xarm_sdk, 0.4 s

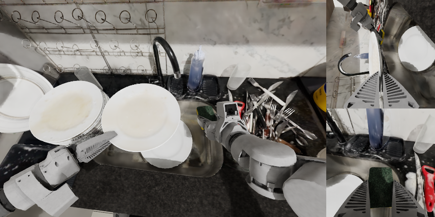R 673 -270 192, 66 11 -75, 18 -98 0, 63. L 525 68 306, 73 -59 -34, -26 23 -94, 5. Camera 406 -132 717, 49 9 -87, 9 -99 -6
right.set_servo_cartesian([673.0, -269.5, 192.3, 179.6, -41.8, 10.4])
right.set_gripper_position(449)
left.set_servo_cartesian([525.4, 68.3, 306.4, -110.0, 0.6, -129.5])
left.set_gripper_position(37)

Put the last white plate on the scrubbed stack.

right.set_servo_cartesian([672.9, -269.5, 192.1, 179.6, -41.9, 10.5])
right.set_gripper_position(422)
left.set_servo_cartesian([512.4, 139.5, 340.9, -109.0, 0.0, -114.0])
left.set_gripper_position(0)
